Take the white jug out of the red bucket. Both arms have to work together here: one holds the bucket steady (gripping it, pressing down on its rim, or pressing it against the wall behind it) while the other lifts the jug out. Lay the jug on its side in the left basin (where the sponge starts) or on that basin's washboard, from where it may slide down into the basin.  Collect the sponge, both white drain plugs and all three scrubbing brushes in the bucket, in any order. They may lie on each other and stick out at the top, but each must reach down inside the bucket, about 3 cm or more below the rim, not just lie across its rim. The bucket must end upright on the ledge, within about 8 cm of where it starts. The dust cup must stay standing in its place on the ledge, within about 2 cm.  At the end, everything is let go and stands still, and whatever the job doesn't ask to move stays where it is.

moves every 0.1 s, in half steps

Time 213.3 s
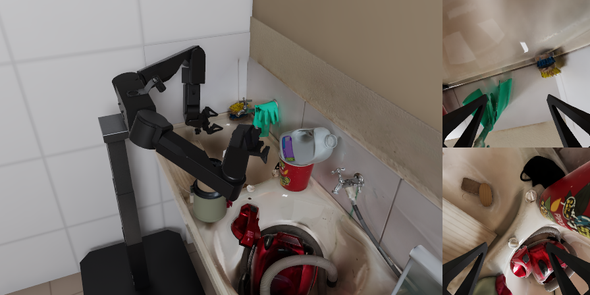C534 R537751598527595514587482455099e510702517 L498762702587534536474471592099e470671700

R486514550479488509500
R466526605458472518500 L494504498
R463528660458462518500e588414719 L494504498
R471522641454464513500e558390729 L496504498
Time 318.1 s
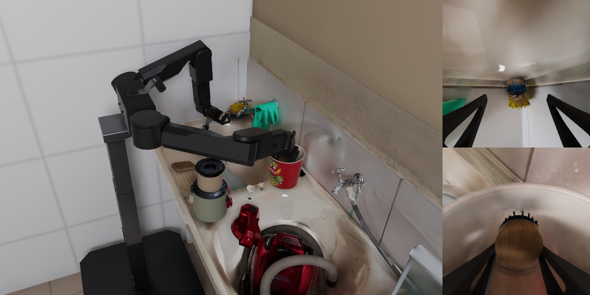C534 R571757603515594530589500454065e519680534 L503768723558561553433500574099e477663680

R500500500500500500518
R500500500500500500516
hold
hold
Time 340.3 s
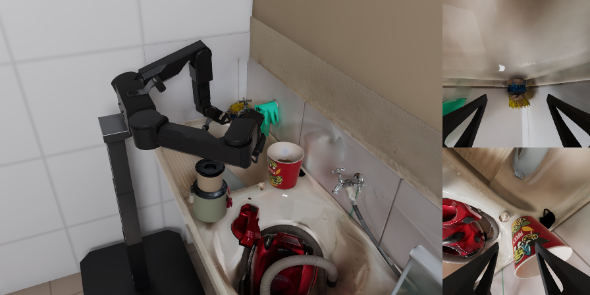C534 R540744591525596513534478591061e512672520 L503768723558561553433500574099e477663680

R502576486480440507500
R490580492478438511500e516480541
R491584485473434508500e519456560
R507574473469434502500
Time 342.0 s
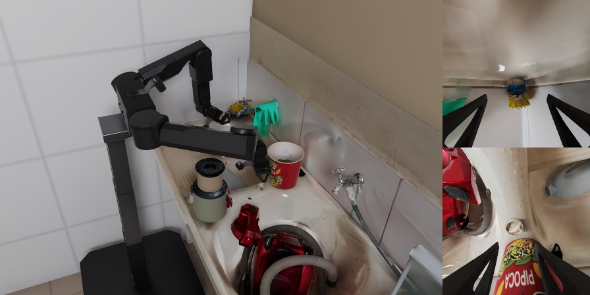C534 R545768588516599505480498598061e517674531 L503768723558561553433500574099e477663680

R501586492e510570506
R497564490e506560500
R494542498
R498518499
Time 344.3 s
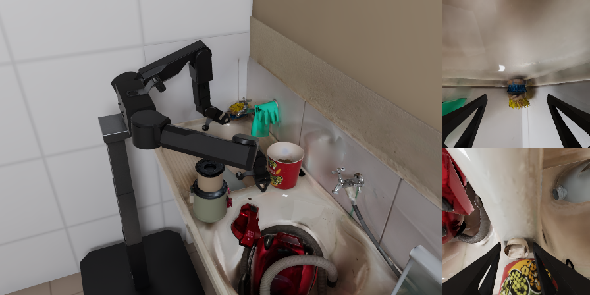C534 R545780587516599503480500598053e518683532 L503768723558561553433500574099e477663680

R502496501
R503496499
R502496501
R502496501
R502496501
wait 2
R503498499500500500460
R503498499500500500460
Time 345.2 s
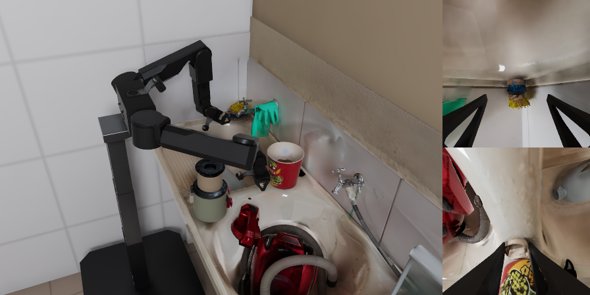C534 R545780587516599503480500598038e519683533 L503768723558561553433500574099e477663680

R503498499501500498461
R500498500501500498464
R501498498500500500464
R502500501500500500464
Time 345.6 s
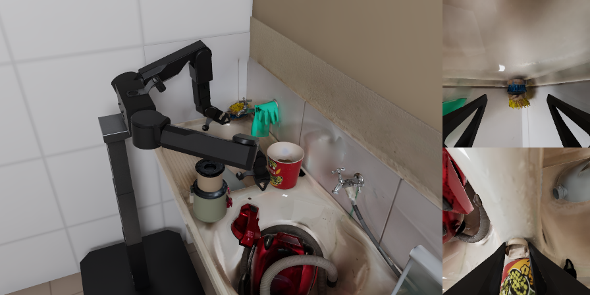C534 R545780587516599503480500598037e518683532 L503768723558561553433500574099e477663680

R491464501
R480430502
R474412515508504501490
R477418510511516500490
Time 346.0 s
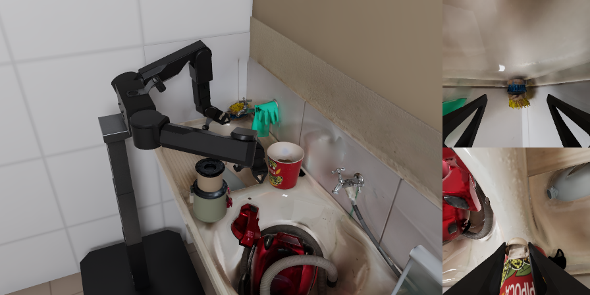C534 R542768587515599503485499599037e517678529 L503768723558561553433500574099e477663680

R482434508518538499490
R485440516526554500490
R486450514528560501490
R484460507527562502490
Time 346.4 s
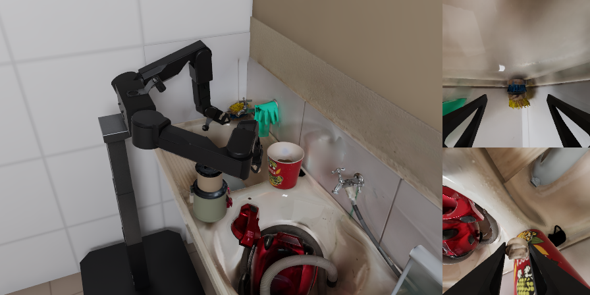C534 R537755590519598511523485596037e513684519 L503768723558561553433500574099e477663680

R496454509530564501490e478520459
R510452502528568501490e478456463
R517446474514568497490
R501450487518566499490
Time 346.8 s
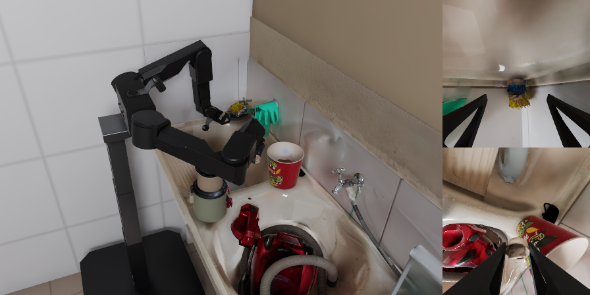C534 R537744592526594520567467566037e509684512 L503768723558561553433500574099e477663680

R493456497517558500490
R491456505517550505490
R525462512514542514490
R556466521511534522490
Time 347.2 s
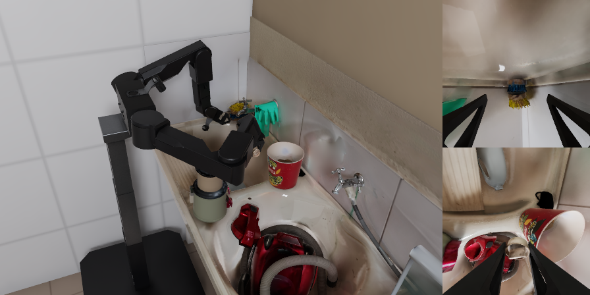C534 R538736593525594521588469535037e508681511 L503768723558561553433500574099e477663680

R606472526503532529490
R629478539502524538490
R632500532502526533490
R625518516499530528490e541482612
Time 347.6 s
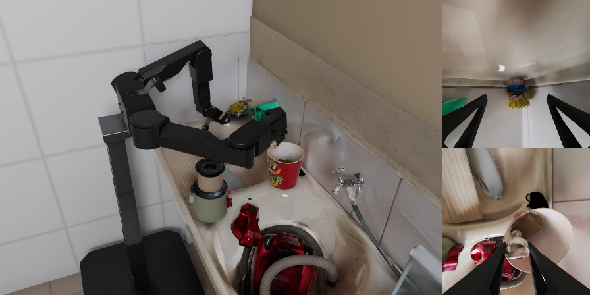C534 R557734601503597522597492522037e516678527 L503768723558561553433500574099e477663680

R586554500501528520490e526504575
R561576494499526508490
R529596497503520510490
R523616492503520510490
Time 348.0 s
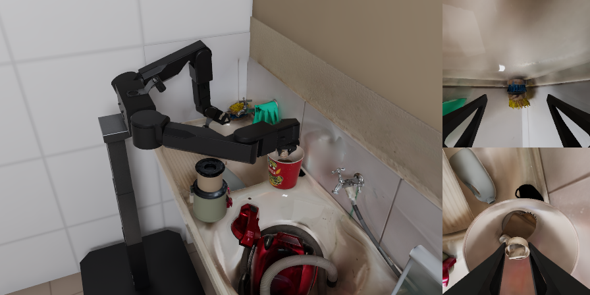C534 R568748601499597524600499507037e520681537 L503768723558561553433500574099e477663680

R509574499501512507490
R498524504
R500500504
hold
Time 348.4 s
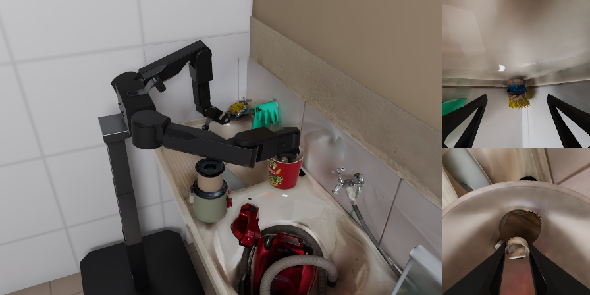C534 R569754601498597524600501504037e520686538 L503768723558561553433500574099e477663680

hold
hold
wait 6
R500500500500500500522
R500500500500500500522
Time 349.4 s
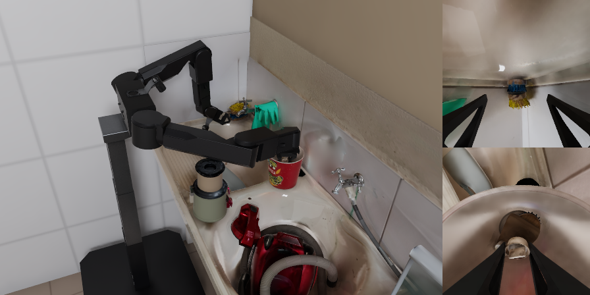C534 R569754601498597524600501504046e520686539 L503768723558561553433500574099e477663680

R500500500500498500519
hold
hold
hold
hold
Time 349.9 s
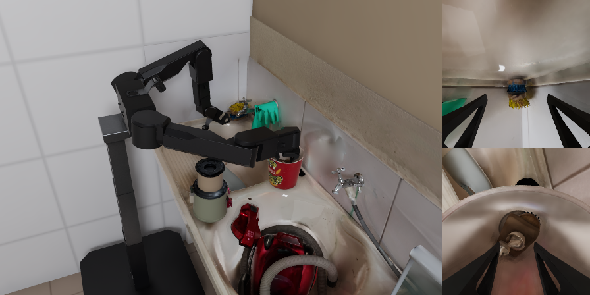C534 R569754601498597524600501503057e520685539 L503768723558561553433500574099e477663680

R496444498
R494390500
R490354504505492493505
R481358499507486492505
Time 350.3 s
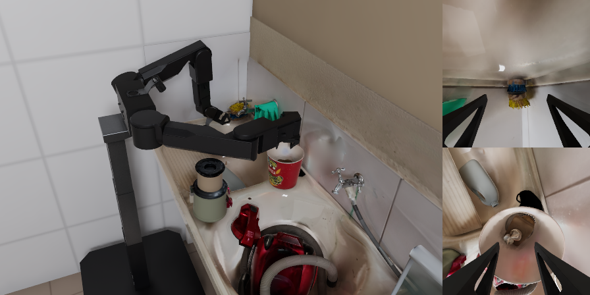C534 R567734603497597526600502507060e519677536 L503768723558561553433500574099e477663680

R448390496516466493528
R423406503525446493526e477452456
R400422511528440496526e477462456
R393432513522444494514
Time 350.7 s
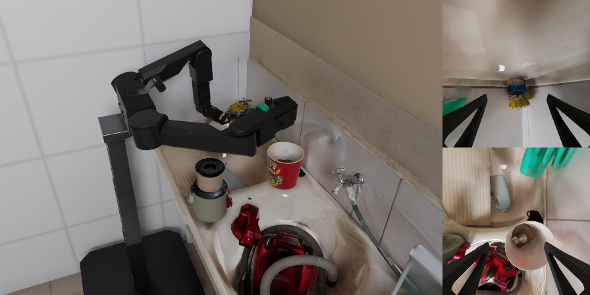C534 R551716605488591539591494541096e515669529 L503768723558561553433500574099e477663680

R375458520520444499507
R366468527520444499500
R362474530519444501500
R361480530519444501500
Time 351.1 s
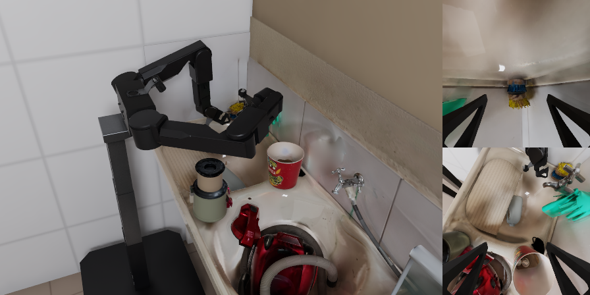C534 R526707612472585545569485571099e514669526 L503768723558561553433500574099e477663680

R415502513508468501500
R465510501500488500500
R493508495
R497506497
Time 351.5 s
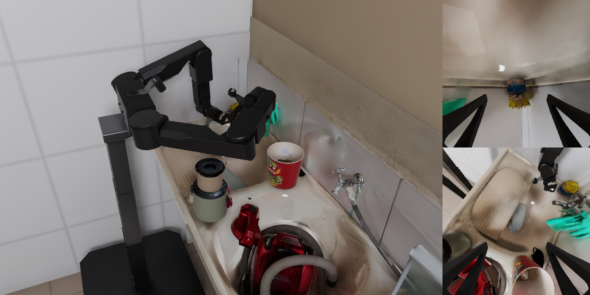C534 R518707613467583544562483577099e514671525 L503768723558561553433500574099e477663680

R498506495
R498506495
R499506497
R498504499
R498504499
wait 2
L523494524500500500493
L546488547500500500493
L565476568504500495489e478492549
L566474570503500493493e473492562
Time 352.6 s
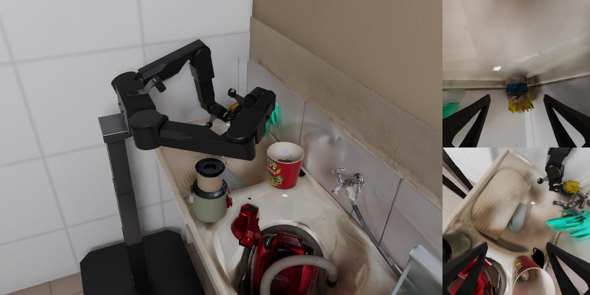C534 R518707613467583544562483577099e514671525 L509768730557563552434498575086e476663683

L556486559497494490500
L551498544
L548508535e490524535
L538520533e488532545
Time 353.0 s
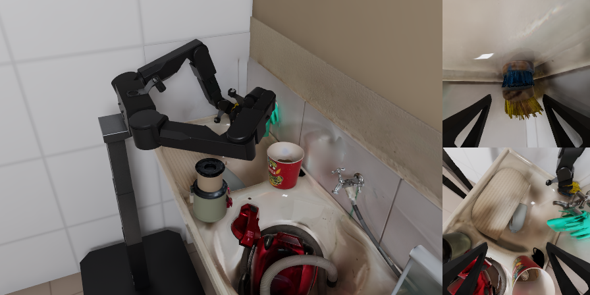C534 R518707613467583544562483577099e514671525 L519765738559561553434498575085e474663689

L518518525495494496500
L506506517
L500504504
L498504504
